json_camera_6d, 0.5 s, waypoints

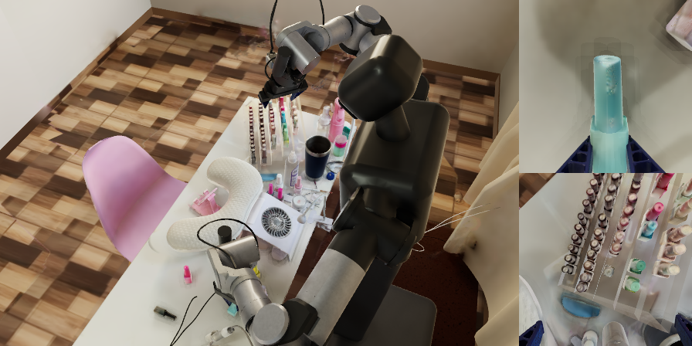R 63 -235 1374, -17 28 95, 92 -30 25, 95. L -73 389 1215, 1 65 76, 87 37 -33, 24. Camera 1217, 0 -64 -76
{"right": {"position": [0.063, -0.235, 1.374], "rotation": [-0.355, -0.912, 0.205, 0.920, -0.302, 0.250], "gripper": 0.095}, "left": {"position": [-0.073, 0.389, 1.215], "rotation": [0.496, -0.665, 0.559, 0.868, 0.373, -0.327], "gripper": 0.024}}

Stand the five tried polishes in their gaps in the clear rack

{"right": {"position": [-0.025, -0.156, 1.313], "rotation": [-0.828, -0.559, 0.048, 0.402, -0.531, 0.746], "gripper": 0.044}, "left": {"position": [-0.076, 0.271, 1.164], "rotation": [0.368, -0.817, 0.444, 0.928, 0.354, -0.117], "gripper": 0.000}}
